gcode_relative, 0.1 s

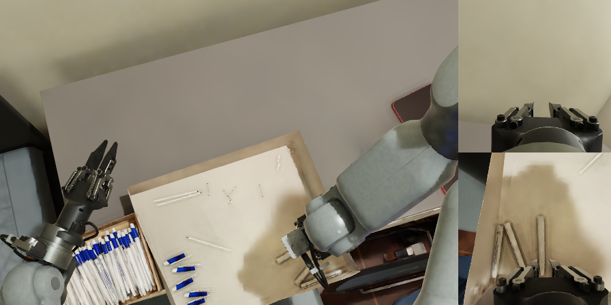R 227 -224 38, 0 0 -100, 98 21 0, 18. L 500 97 224, 76 -65 -4, -55 -67 50, 27. Camera 152 -24 1248, 25 -8 -96, -32 -95 0

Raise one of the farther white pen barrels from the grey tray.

T1 G91 G1 X0.0 Y0.0 Z-3.4 A0.0 B0.0 C0.0 S17.5
T2 G91 G1 X0.0 Y0.0 Z0.0 A0.0 B0.0 C0.0 S25.8
